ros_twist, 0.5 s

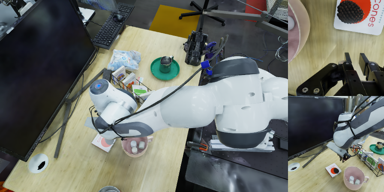R 591 175 71, 1 -2 -100, 100 -4 1, 22. Camera 319 494 972, 17 -49 -85, -95 -32 0

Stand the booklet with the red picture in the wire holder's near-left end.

twist: {linear: {x: 0.009, y: 0.006, z: -0.016}, angular: {x: 0.00, y: 0.01, z: -0.21}}
gripper: {position: 0.022}
